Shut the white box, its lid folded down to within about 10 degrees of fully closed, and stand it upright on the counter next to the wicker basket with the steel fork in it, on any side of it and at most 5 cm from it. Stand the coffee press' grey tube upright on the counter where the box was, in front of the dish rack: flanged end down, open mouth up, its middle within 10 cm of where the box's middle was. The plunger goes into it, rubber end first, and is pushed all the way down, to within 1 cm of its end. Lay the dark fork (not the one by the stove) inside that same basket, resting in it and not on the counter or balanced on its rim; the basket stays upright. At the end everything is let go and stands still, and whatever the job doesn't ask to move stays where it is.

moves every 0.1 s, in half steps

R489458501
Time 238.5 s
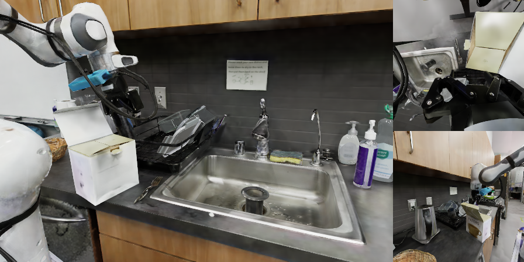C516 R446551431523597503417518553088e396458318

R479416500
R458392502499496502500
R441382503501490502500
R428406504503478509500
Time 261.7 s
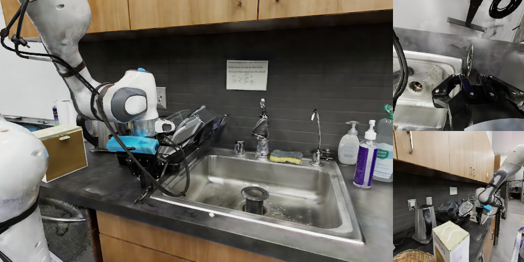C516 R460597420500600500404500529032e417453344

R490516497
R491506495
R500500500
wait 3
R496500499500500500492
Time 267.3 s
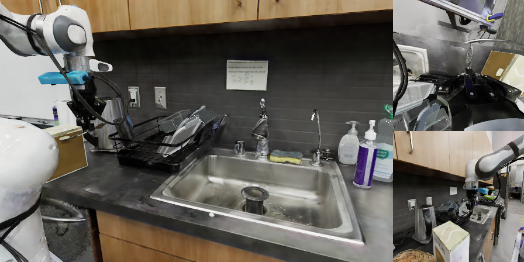C516 R411553437500600500404500528011e400456322

R419482549
R435486537
R432488540
R429488544
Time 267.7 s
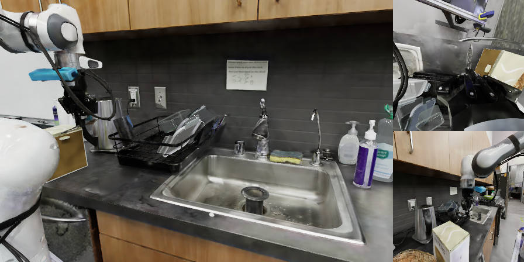C516 R402551443500600500404500528011e401455326

R419486549
R436490539
R434492541500498500490
R433494545
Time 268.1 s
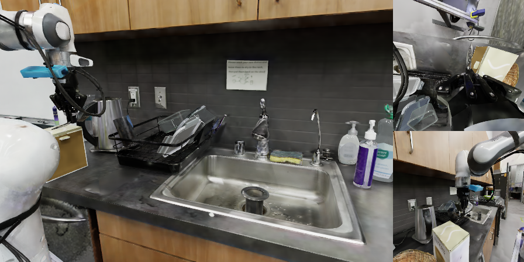C516 R392549449499600500404499528011e402454332

R422492552501496498490
R439494543
R438498546
R437500552503496497490
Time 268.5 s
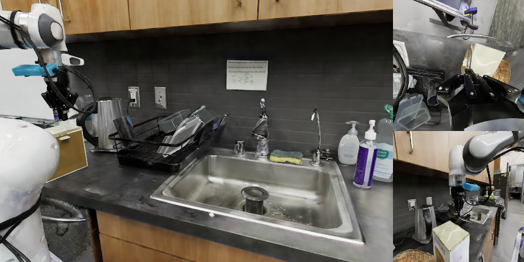C516 R382548454499600500404498527011e403453338

R426500559504496495490
R442500548503496497490
R437502552505496497490
R433502557505496497490
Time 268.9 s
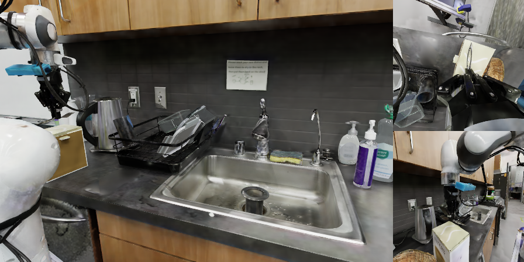C516 R373547459499600501403499525011e404453346

R422502565506496495490
R436504554505496497490
R431506557504496499490
R428508560504496499490
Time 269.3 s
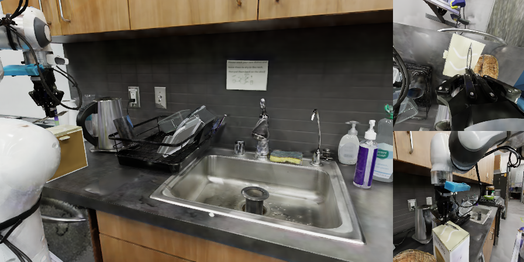C516 R364547466500600502403500524011e406455355

R418506565507496498490
R411516569504494499490
R410526571502494499490
R415534569
